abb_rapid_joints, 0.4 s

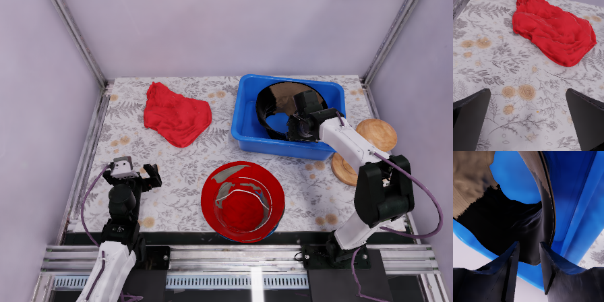R joints 16 94 70 -39 11 111, 395 -189 146, 50 -6 -87, -86 13 -50, 25. L joints -7 21 0 13 -9 -10, 259 308 128, 99 7 -14, 9 -98 15, 92. Camera -186 16 976, 51 1 -86, 0 -100 -2
T_ROB_R: MoveAbsJ [16.1,93.9,70.0,-38.9,10.8,111.3], vmax, fine, tool0;
T_ROB_R: g_MoveTo 25.5;
T_ROB_L: MoveAbsJ [-6.8,21.3,0.0,12.6,-9.2,-10.4], vmax, fine, tool0;
T_ROB_L: g_MoveTo 92.4;

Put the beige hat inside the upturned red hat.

T_ROB_R: MoveAbsJ [16.2,94.8,68.9,-38.3,11.0,110.8], vmax, fine, tool0;
T_ROB_R: g_MoveTo 25.1;
